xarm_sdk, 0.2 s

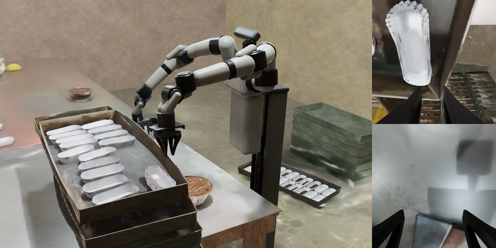R 377 -418 83, -19 -4 -98, 97 -16 -18, 67. L 488 432 352, -2 14 -99, -99 -17 0, 23. Camera 858 1644 914, -31 -89 -34, -94 33 0
right.set_servo_cartesian([377.4, -418.3, 83.0, -169.5, 3.7, 81.3])
right.set_gripper_position(631)
left.set_servo_cartesian([488.3, 432.1, 352.2, -179.9, 8.0, -80.2])
left.set_gripper_position(219)

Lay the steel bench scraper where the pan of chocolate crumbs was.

right.set_servo_cartesian([377.9, -454.5, 88.1, -169.6, 7.2, 80.2])
right.set_gripper_position(611)
left.set_servo_cartesian([488.2, 432.1, 352.0, -179.9, 8.0, -80.2])
left.set_gripper_position(230)
